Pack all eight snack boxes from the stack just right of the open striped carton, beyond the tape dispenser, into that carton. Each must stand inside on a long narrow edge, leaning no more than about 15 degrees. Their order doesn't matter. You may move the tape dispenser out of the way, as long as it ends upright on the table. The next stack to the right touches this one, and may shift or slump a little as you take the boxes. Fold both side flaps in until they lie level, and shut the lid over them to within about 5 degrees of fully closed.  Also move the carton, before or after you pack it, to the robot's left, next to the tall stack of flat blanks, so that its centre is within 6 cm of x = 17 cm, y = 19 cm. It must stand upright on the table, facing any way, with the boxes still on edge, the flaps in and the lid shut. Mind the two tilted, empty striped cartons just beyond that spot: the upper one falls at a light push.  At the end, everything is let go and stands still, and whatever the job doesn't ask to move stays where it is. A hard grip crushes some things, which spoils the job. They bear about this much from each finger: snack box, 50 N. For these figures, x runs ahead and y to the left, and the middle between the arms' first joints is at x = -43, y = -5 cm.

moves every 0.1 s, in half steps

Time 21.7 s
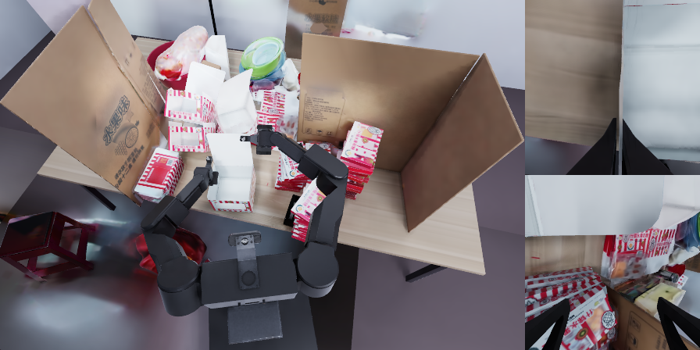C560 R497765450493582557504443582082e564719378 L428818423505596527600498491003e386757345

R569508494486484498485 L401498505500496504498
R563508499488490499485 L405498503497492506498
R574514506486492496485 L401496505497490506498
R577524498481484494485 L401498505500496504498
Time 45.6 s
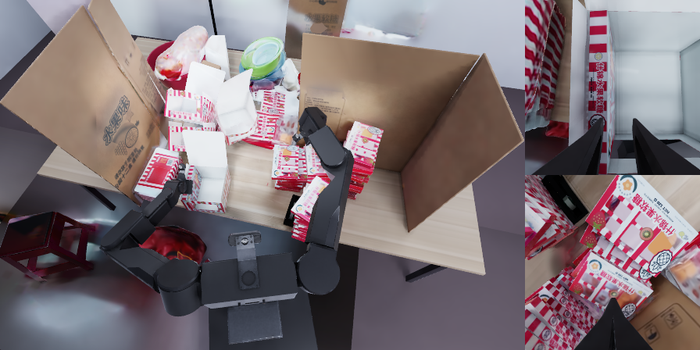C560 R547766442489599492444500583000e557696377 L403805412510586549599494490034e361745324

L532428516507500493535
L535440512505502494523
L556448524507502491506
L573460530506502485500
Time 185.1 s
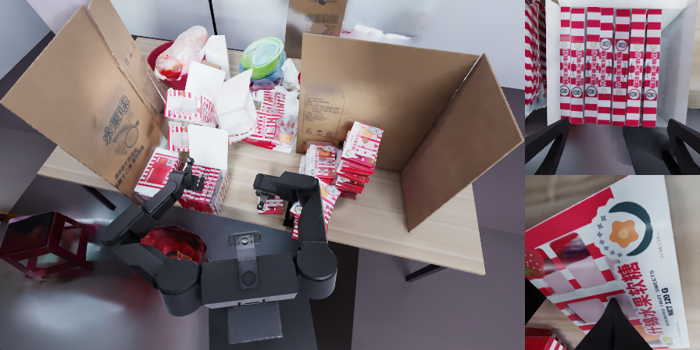C560 R503841412517598510408512537000e540744379 L413790405507594534598500480094e362740328

R510520461492492495500e500500500
R511520459492492495500e500500500
R511520457491490493500
R508518461491492495500
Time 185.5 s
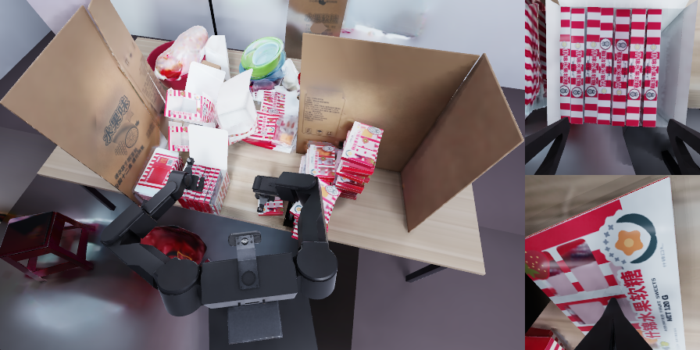C560 R502841408518598509406514532000e539743379 L413790405507594534598500480094e362740328

R508514463492492497500
R509488475494496497500
R514462485
R523442533504516504500
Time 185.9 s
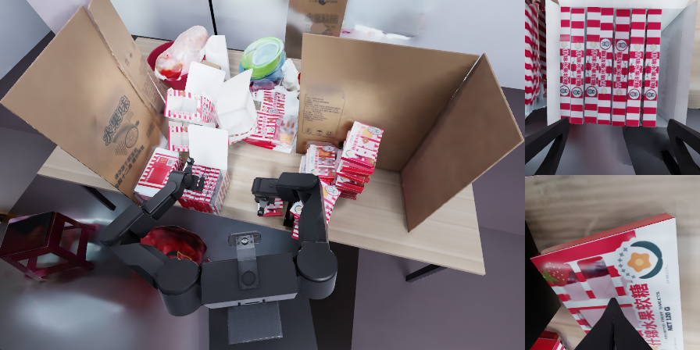C560 R502837404519598505406517530000e540741380 L413790405507594534598500480094e362740328

R528428576511528509500
R539432597513536510500e529452507
R549440606513542510500e519454506
R558442615517544508500
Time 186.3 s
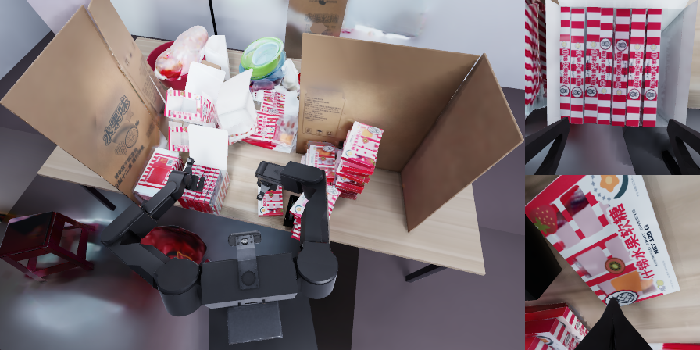C560 R505824419513599510413506549000e544733381 L413790405507594534598500480094e362740328

R558442611515546508500
R545466569508530505500
R528486533504516500500
R513502506
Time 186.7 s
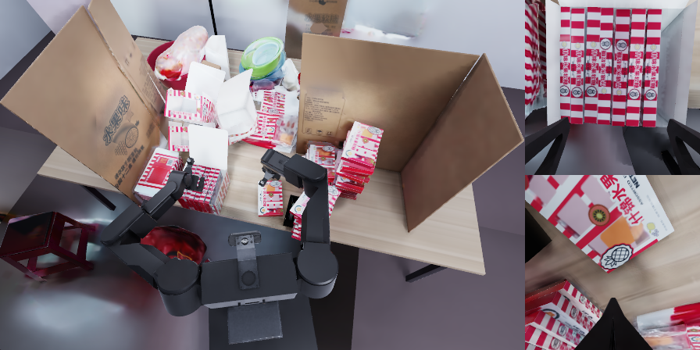C560 R511818431511598514421500562000e546729381 L413790405507594534598500480094e362740328

R510504501
R510506501
R510506501
R510506501
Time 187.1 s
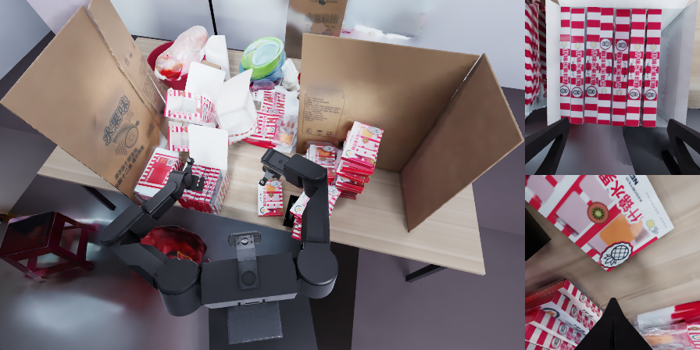C560 R511818431512598514422500563000e546729381 L413790405507594534598500480094e362740328

R506506499
R504506496
R504504498
hold
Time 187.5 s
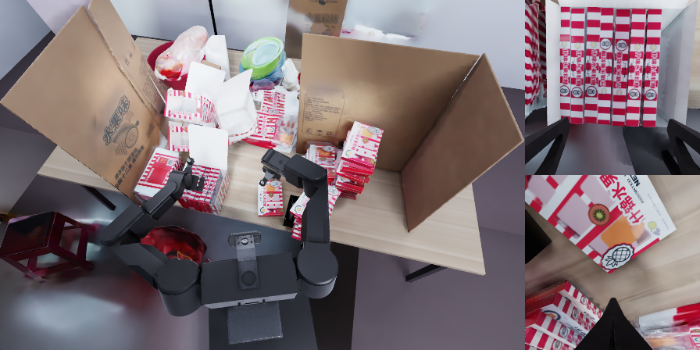C560 R511818431512598513423501563000e546730381 L413790405507594534598500480094e362741328

R504500502
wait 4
R505510509504494498500 L524504483501498492492
R508522517506490497500 L550508465502496482492
R516530518507490491500 L572514448500498478485
R509522509505494492500 L551520455498502486485
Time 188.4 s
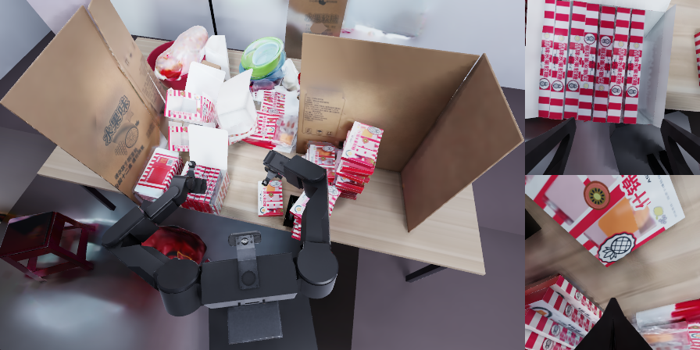C560 R515822435513598518420499560000e545731381 L420791401514592536598491485078e362744326

R499522508505492494500 L551514457500502484485
R490524515507486495500 L557510458500496480490
R496530516507486493500 L573518442498498478494
R491524505503490494500 L559516458500502484500
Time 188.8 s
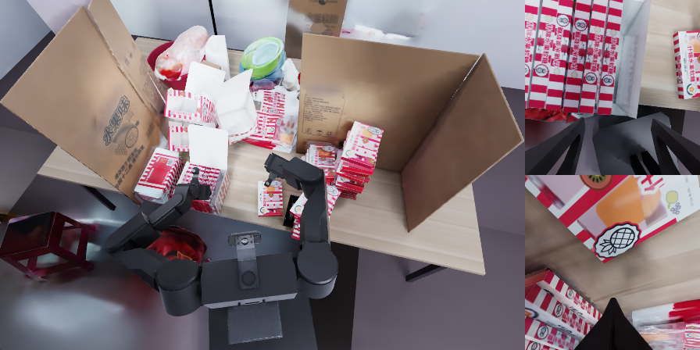C560 R516826438514596523417499555000e543733381 L428793394523590538597480488064e363750324

R491522505503490494500 L561512459500504482500
R492522517507486495500 L561510457500498480500
R492528515507486493500 L577518442499498476500
R493522505505492494500 L561512457498502482500
